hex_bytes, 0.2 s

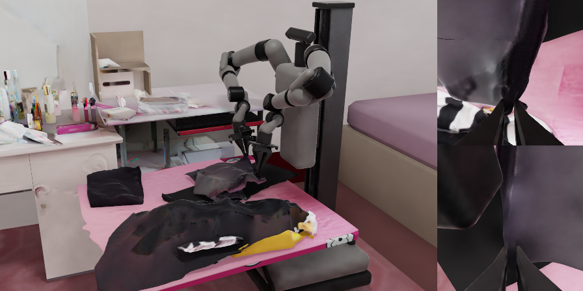R 111 718 1872, 23 92 -33, -96 16 -23, 9. L 153 710 1709, -16 96 -23, 95 21 24, 9. Camera 825, 0 34 94, 100 0 0

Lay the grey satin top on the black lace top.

7B67E089E8047F280AFFF82785B8947FD80C802FFF
